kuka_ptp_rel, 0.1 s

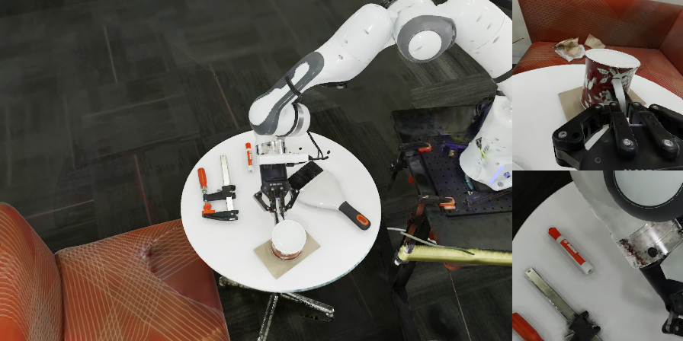R joints -19 55 13 -93 57 116 30, 627 118 74, -2 87 -48, 99 8 11, 13. Camera 758 829 1173, -6 -63 -77, -99 10 -1

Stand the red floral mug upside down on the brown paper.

PTP_REL {A1 0.01, A2 -0.08, A3 -0.01, A4 -0.11, A5 0.08, A6 0.08, A7 -0.01}
GRIP(0.0)
